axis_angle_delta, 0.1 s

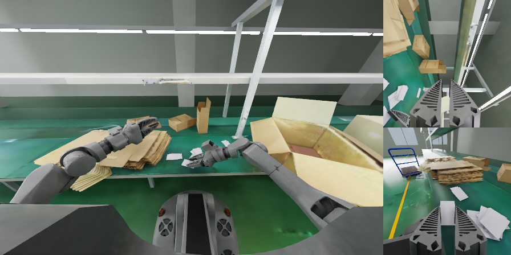R 254 33 63, 25 77 -58, 95 -32 -2, 45. L 304 224 326, 85 -53 0, 0 0 100, 23. Base. Head 0 30. Camera -236 26 609, 86 0 -51, 0 -100 0

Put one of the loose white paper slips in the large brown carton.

right position: 0.0 0.1 0.2; rotation: 0.89 -0.11 0.44 0.2; gripper: 4.2
left rotation: 0.54 0.64 0.54 0.1; gripper: 2.5
base: 0.0 0.0 0.0
head: 0.0 -0.2
